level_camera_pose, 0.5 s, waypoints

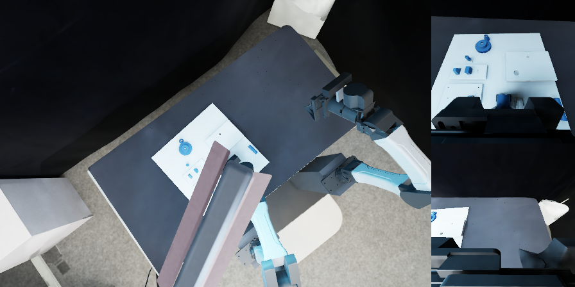R 371 843 266, -44 67 59, 80 0 60, 74. L 65 1035 13, -45 76 47, 73 2 68, 28. Camera 1075, 0 99 13, 100 0 0
R593711317456567559580500560074 L516759253455576547573502568028

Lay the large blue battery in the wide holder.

L516758253455576547573502568044
